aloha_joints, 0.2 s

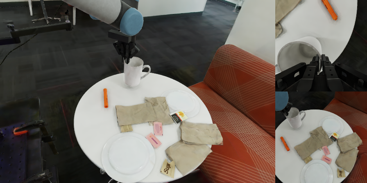R joints -169 -60 91 -121 -90 151, 608 255 141, -1 0 -100, -64 76 1, 6. Camera 329 -390 577, 36 65 -67, 90 -42 8
[-2.950, -1.041, 1.597, -2.116, -1.569, 2.633, 0.08]

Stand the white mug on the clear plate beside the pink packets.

[-2.949, -1.064, 1.578, -2.087, -1.569, 2.635, 0.00]
